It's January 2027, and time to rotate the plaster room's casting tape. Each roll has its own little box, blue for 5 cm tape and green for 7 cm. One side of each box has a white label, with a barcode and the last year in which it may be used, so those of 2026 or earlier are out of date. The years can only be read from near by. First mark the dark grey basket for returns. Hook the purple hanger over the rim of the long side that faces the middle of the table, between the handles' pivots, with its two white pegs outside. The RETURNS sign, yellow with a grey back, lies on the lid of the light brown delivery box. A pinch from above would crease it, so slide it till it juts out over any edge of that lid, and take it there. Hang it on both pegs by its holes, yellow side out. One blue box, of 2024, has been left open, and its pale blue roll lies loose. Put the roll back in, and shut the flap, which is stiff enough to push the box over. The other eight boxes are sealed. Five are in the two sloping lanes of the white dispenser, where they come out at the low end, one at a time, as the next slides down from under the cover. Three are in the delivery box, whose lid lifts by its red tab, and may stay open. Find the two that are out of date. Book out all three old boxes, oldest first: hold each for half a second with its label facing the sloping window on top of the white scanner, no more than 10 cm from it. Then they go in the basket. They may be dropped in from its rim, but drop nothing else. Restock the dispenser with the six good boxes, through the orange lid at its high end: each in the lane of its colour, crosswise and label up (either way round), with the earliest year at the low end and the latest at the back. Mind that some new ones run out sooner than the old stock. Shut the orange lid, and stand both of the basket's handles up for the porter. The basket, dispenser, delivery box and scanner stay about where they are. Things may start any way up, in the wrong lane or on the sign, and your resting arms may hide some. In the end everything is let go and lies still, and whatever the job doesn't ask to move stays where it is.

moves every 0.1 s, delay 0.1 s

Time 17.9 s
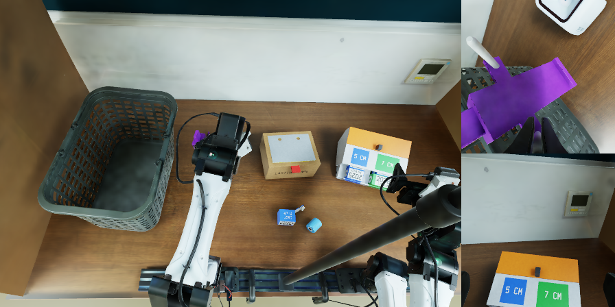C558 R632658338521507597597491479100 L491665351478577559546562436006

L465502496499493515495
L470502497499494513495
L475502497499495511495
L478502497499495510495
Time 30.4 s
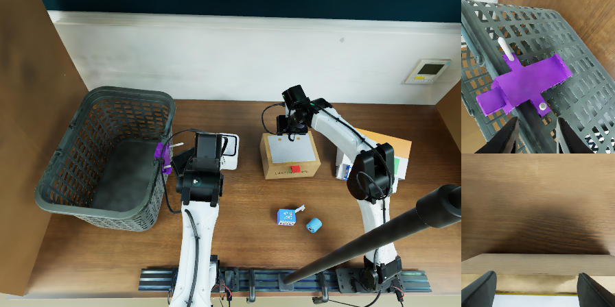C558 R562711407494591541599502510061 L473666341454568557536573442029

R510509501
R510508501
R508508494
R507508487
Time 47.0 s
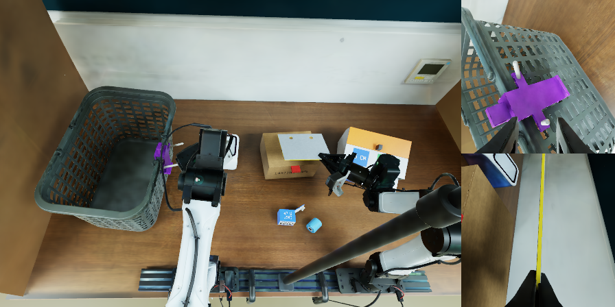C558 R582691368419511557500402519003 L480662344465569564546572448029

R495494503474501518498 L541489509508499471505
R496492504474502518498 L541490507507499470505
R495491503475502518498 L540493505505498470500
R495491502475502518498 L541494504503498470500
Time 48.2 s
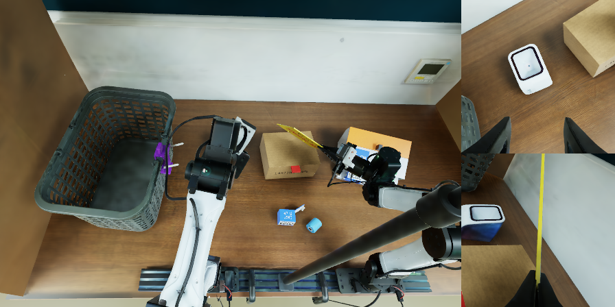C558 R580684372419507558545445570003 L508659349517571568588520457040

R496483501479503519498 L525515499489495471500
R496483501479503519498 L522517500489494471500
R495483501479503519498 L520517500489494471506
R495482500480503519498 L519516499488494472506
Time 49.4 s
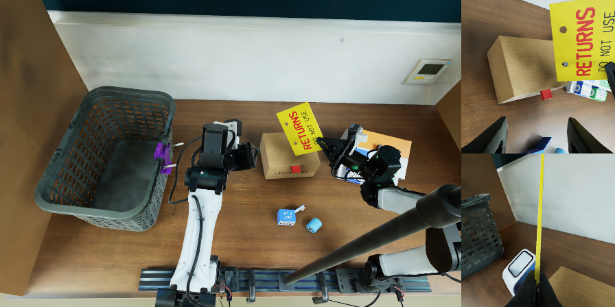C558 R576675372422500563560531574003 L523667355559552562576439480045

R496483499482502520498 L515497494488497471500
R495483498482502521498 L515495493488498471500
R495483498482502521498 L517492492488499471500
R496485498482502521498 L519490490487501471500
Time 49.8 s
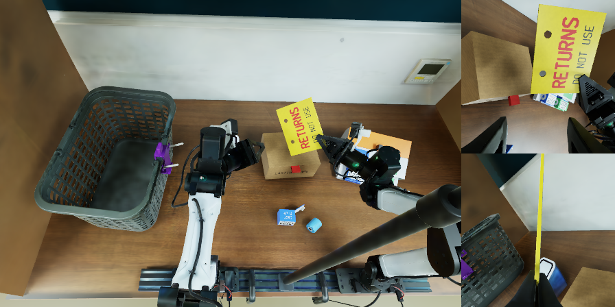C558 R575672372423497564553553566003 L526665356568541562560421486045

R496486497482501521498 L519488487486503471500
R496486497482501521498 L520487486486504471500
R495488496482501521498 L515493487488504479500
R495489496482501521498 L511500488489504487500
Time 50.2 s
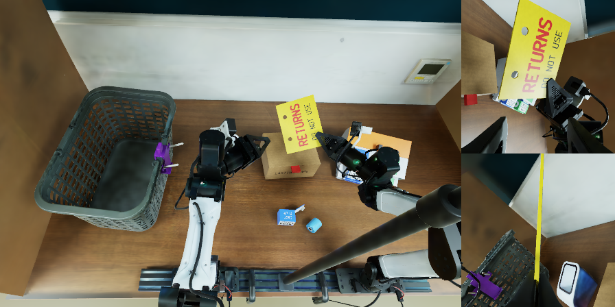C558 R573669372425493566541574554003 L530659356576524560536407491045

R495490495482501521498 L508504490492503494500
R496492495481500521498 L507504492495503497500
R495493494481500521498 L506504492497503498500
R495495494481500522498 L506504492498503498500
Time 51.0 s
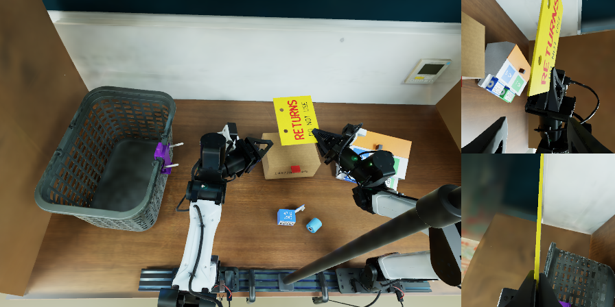C558 R568662370429484568499598522003 L533659353580521556525403500045

R494510495485500515498
R496514497487501510498
R496517498489501507498
R494519497491501505498
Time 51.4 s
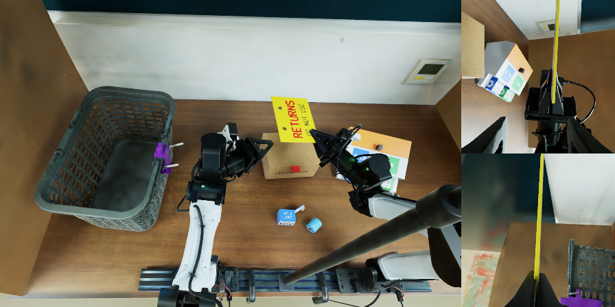C558 R566661369431480569482598510003 L533659352581521556525403500045

R494520497491501505498
R494520496492501504498
R495518497492501503498
R497517498494501501498
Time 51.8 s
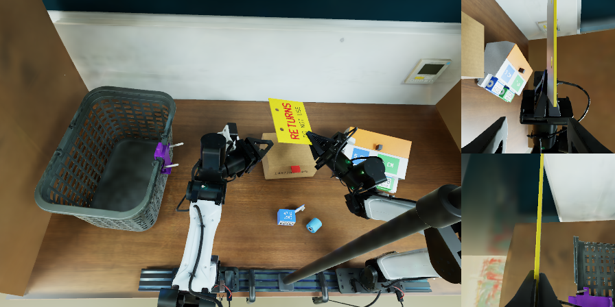C558 R563663368432479570476597505003 L533659352581521556525403500045

R500514499496501500498
R500515498496501499498
R500514498497501498498
R500514498497501498498
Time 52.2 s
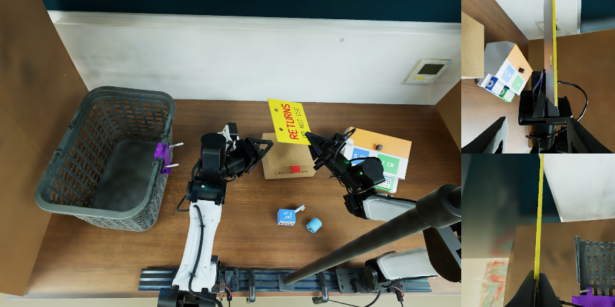C558 R563664368432479571474596503003 L533659352581521556525403500045

R500510498
R499507499
R499504500
R500502500
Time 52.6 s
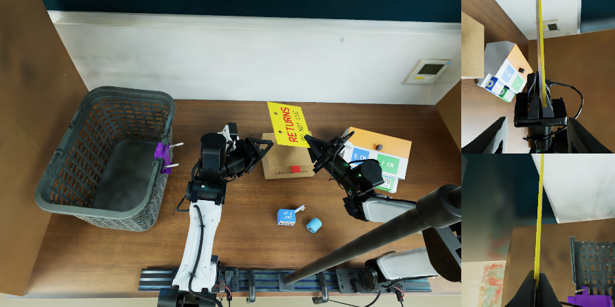C558 R563666368432482571474597501003 L533659352581521556525403499045

hold
hold
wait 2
L506501504499499501500
L511502508
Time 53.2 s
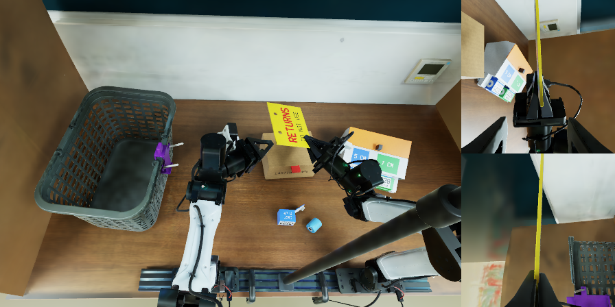C558 R563667368432482572475597500003 L533659352581521556525403499045

L514503514498497501500
L513505520496494501500
L507502518497494501500
L505498518498493501500
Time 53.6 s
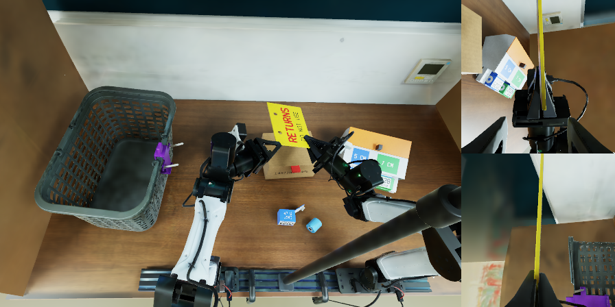C558 R563667368432482572475597501003 L539662353582523553526404501045

L506493518500494501500
L507492518500494500500
L504490516501495500500
L502490514500495500500
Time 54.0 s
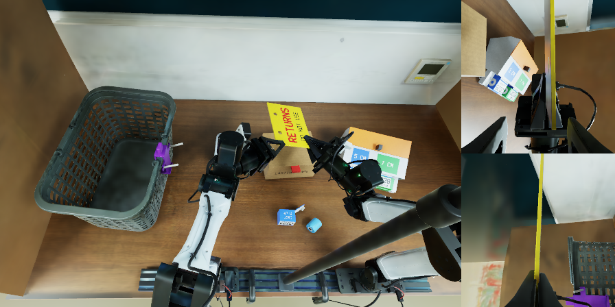C558 R563667368432482572475597500003 L542663355580525554528404503045

L503489514501495500500
L505490515501496500500
L505491515500496500500
L505491515500495500500
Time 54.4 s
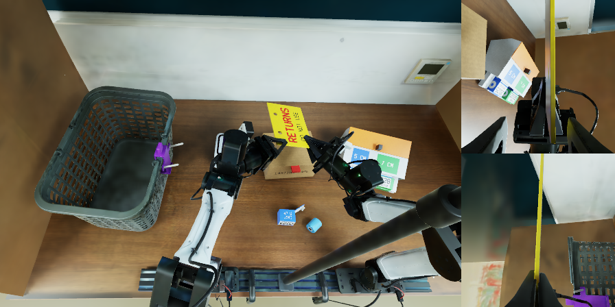C558 R563667368432482572475597500003 L544664357579526555529404505045

L503489513501496499500
L500489512501496499500
L499489511501496499500
L499489510501497499500
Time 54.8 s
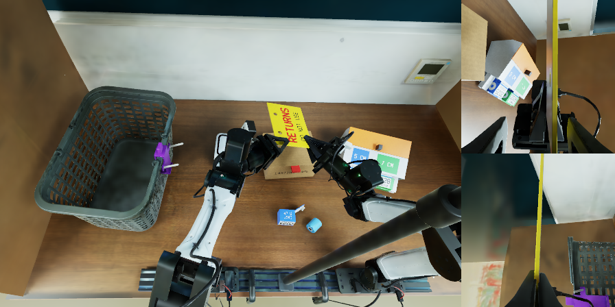C558 R563667368432482572475597500003 L545664358579527555529404506045

L499489509502497499460
L499489509502497499460
L499491507501497500478
L498496505
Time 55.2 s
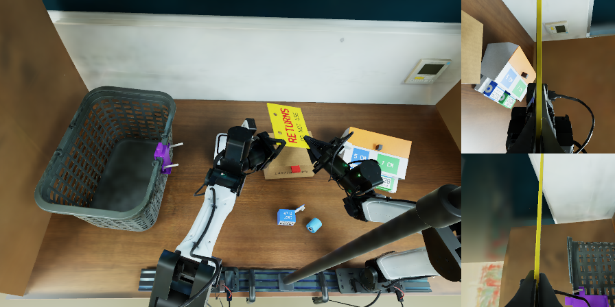C558 R563667368432483572475597500003 L546662359579526556528404505004

L497496505
L497497504
L497497504
L497498504
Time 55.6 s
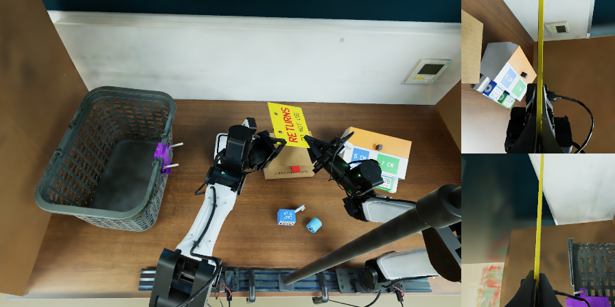C558 R563667368433483572475597500003 L546662360579526556528404506003

L497498504
L497498503
L497498503
L498499502
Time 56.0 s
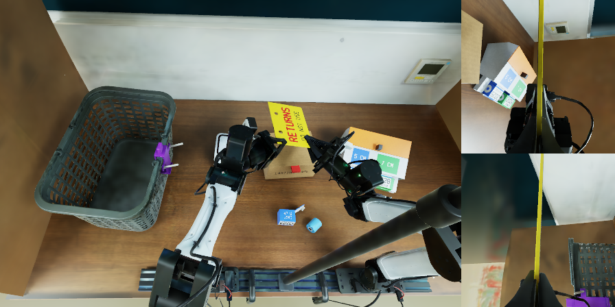C558 R563667368433482572475597501003 L546662360578526556528404506003

L498499502
L498499502
L498499502
L498499502
L498499501
L499499501
L498499501
L498499501
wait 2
R499500500500500500536
R499500499500500500536
R500500500500500500520 L502502498
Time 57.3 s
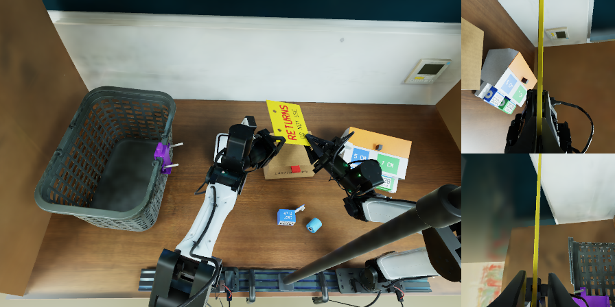C558 R563667368432482572475597500028 L544661362575526561529404505003

L508506491497507498498
R501500502 L509507489497508498498
R501500502 L509507489497507498498
R509502496 L508507490497507498498
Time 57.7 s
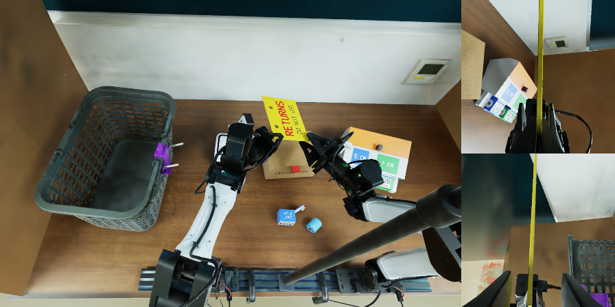C558 R563667367432482571475597500038 L544660363573526563530405504003

R517504490500502500500 L507507492497506498498
R524506481 L505508493497504499498
R528506478 L503508496497502499498
R526506477 L501506498
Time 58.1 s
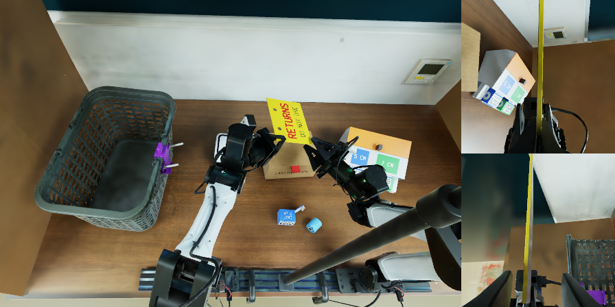C558 R566668364432483572475597500038 L545660361577525559528404503003

R524507477 L500503499
R516506485 L489502497499500504498
R508504492 L478503494499500508498
R503505498 L466499490502501513498
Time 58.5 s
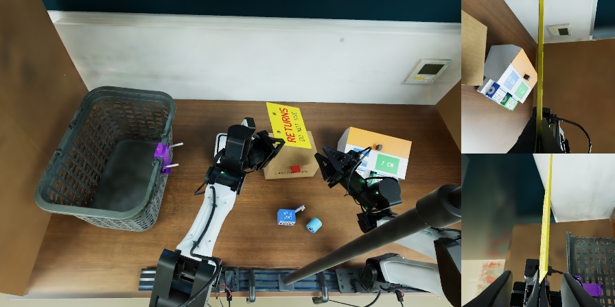C558 R573669357433481572476597503038 L544664360577530557530405509003

R503504499 L462487487507503516498
R504504500 L466478489511505516498
R504504500497501501500 L466476489514506517498
R504503500 L464480488513507518498
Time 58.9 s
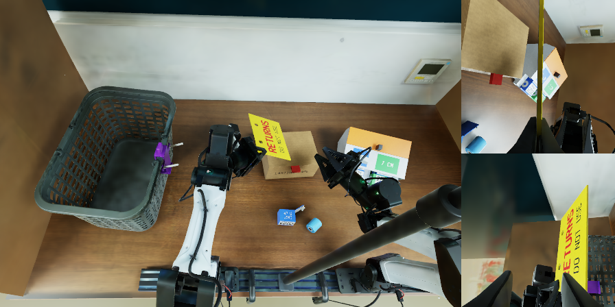C558 R573669356432482571476597502038 L532669356571544554542411517003

R502501500 L465483488512507518498
R501503501 L464482489513508519498
R501503501 L463483489512509520498
R501502501 L464484490512509520498
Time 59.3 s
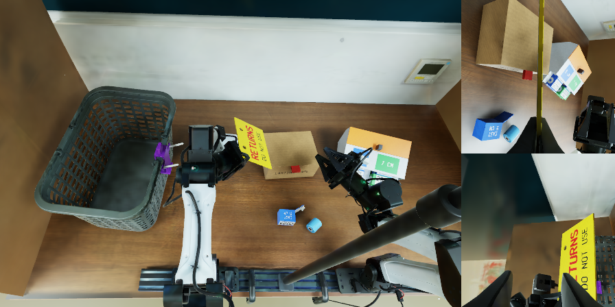C558 R574669356433482572475597501038 L518669350564557551558420516003

L463487492512509521498
L461492491510509522498
L461493491509509521498
L459493491509509523498
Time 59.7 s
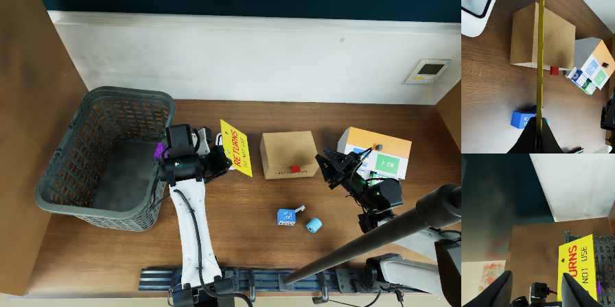C558 R574670356433483572475597500038 L506668345557566550571430511003

L456495491508508524498
L457496491507508524498
L458497490506508524498
L461498490505508522498
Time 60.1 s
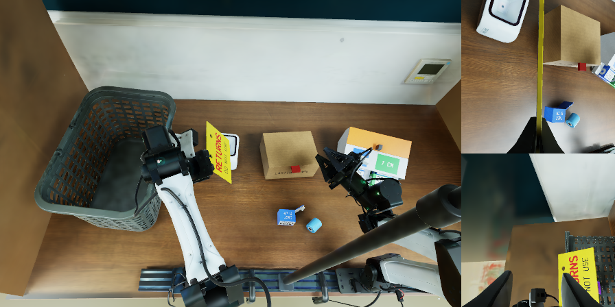C558 R574670356433483572475597500038 L493668341547573549582443506003

L465497491504507521498
L470497493503506518498
L477496494502505514498
L480497495501504512498
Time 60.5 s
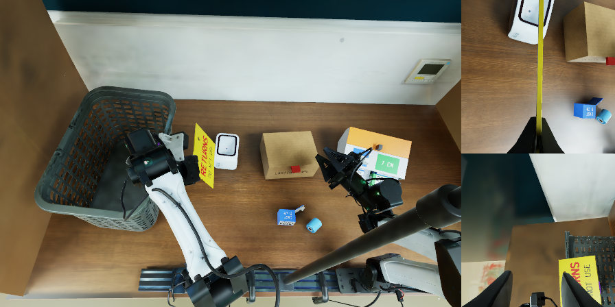C558 R574670356433483572475597500038 L484668338538578550590456502003

L482496495501504511498
L483496495501503510498
L485495496501502509498
L486495496501502509498
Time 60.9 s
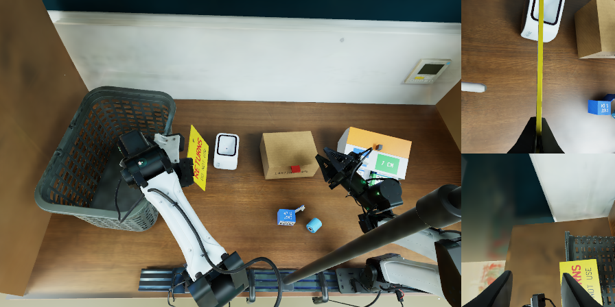C558 R574670356433483572475597500038 L480669337533580549592462499003

L486495496500502508498
L486495496500502508498
L488495497500502507498
L491495498500501506498
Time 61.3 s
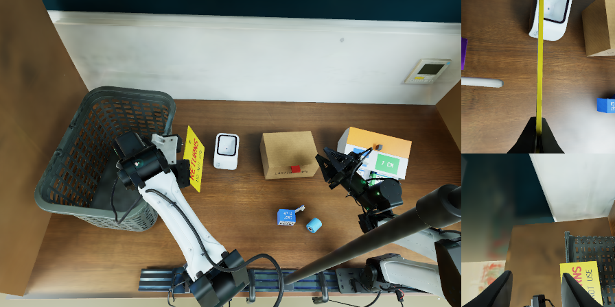C558 R574670356433483572475597500038 L477669336530582549594466498003

L493495498501501505498
L494495499501501504498
L495495499501501504498
L495494499500500503498
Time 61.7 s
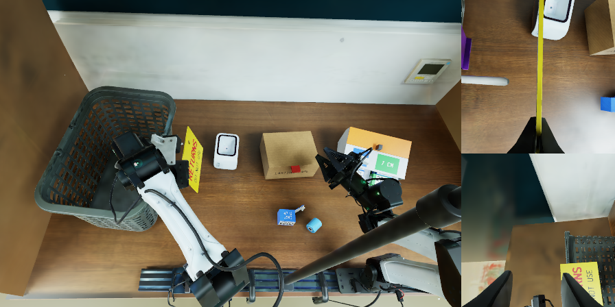C558 R574670356433483572475597500038 L476669336529582549595468497003

L496495499
L497497500
hold
hold
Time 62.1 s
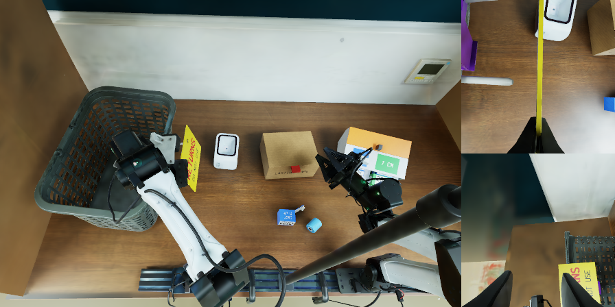C558 R574670356433483572475597500038 L475668336528583549595470497003

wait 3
L500502500500500501498
L500504500
L499505500500500502498
L499507500501499503498
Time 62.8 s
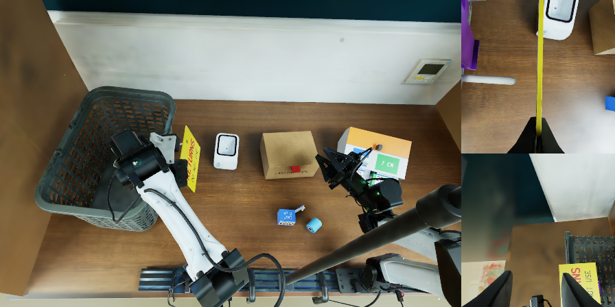C558 R574670356433483572475597500038 L475668336527583549596471498003

L500507500
L503507497
L504506497
L504506498
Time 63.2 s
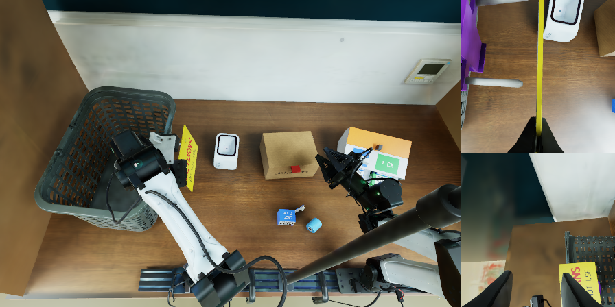C558 R574670356433483572475597500038 L474668336524583550596474498003

L500507498
L496509498
L493509499
L492509500
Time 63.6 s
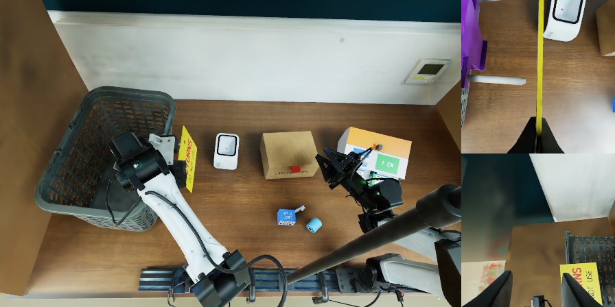C558 R574670356433483572475597500038 L473669336523583550596474499003

L492511501499501500498
L491512501499500501498
L492511501
L491512500498498504498
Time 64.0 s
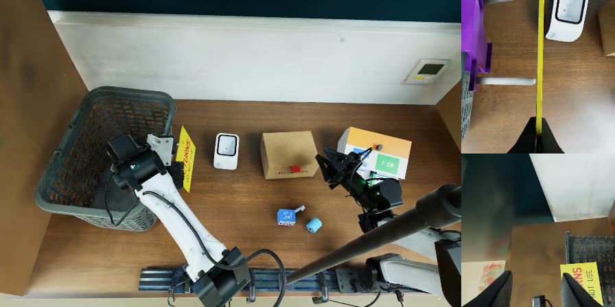C558 R574670356433483572475597500038 L472670336523583551597475496003

L489513500497497507498
L491512499497496506498
L490512497496495510498
L488513496496494513498
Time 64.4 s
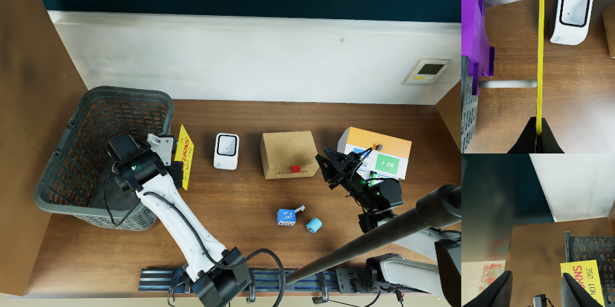C558 R574670356433483572475597500038 L470671338520582553598479494003

L487513495495493513498
L489512494494492508498
L490512494494492505498
L490512494494493503498
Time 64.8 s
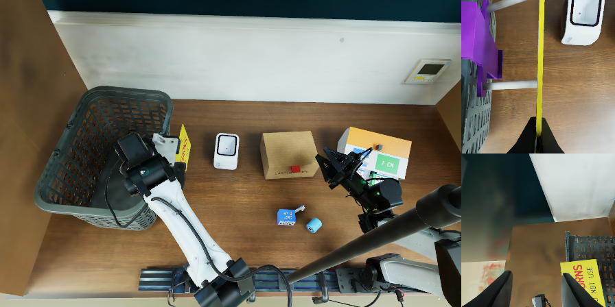C558 R574670356433483572475597500038 L470671338512583554599489494003

L492510494495493502498
L497506497497496500498
L499506498498497499498
L500504499
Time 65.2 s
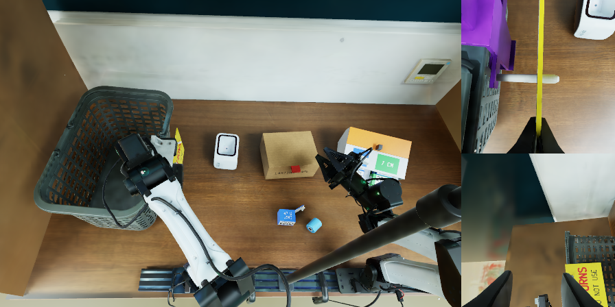C558 R574670356433483572475597500038 L467673337506586551600493500003

L501503499
L501502499
L501502499
L501502499
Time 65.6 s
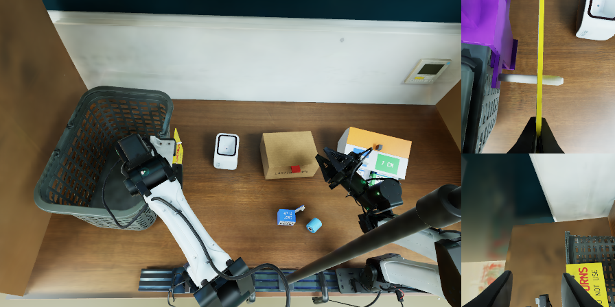C558 R574670356433483572475597500038 L467674337506586551600492501003

L501502499
L501502499
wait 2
L501501499499501500516
L501501499499501500516
L500500500500500500511
L499497502
L500497502
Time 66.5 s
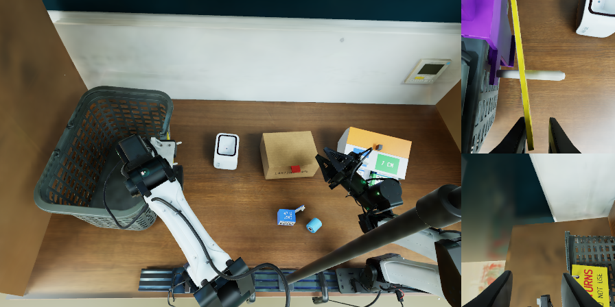C558 R574670356433483572475597500038 L467675336506587550600492502017

L500497502
L499497502
L499497501
L498491497
L498485493
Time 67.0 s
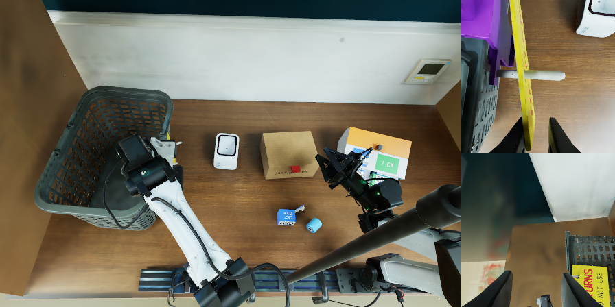C558 R574670356433483572475597500038 L467675336506587549600492502017

L497478491
L497473493503501502500
L502473494503502502500
L506474494503502501500
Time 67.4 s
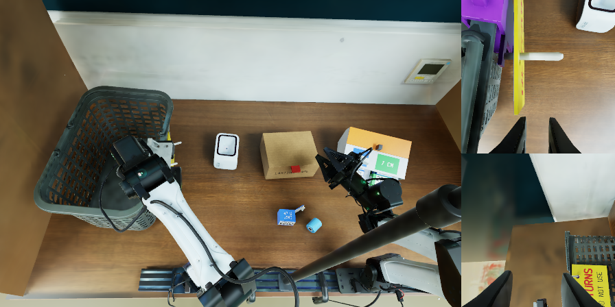C558 R574670356433483572475597500038 L467671332506588548600491504017

L511475494504502501500
L514474494504502501500
L511479497504502501500
L507484500504502501500
